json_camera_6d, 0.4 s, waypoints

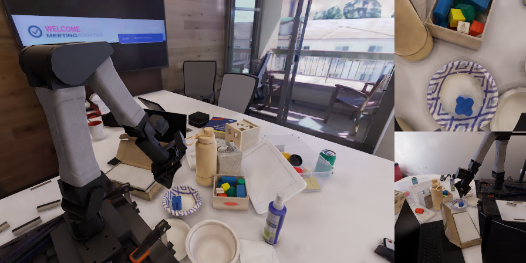R -107 179 689, 52 70 49, 22 44 -87, 47. Camera 592, -2 -90 -44
{"arm": {"position": [-0.107, 0.179, 0.689], "rotation": [0.828, -0.556, -0.073, 0.219, 0.440, -0.871], "gripper": 0.047}}

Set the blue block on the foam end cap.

{"arm": {"position": [-0.111, 0.197, 0.682], "rotation": [0.843, -0.533, -0.074, 0.197, 0.433, -0.880], "gripper": 0.047}}
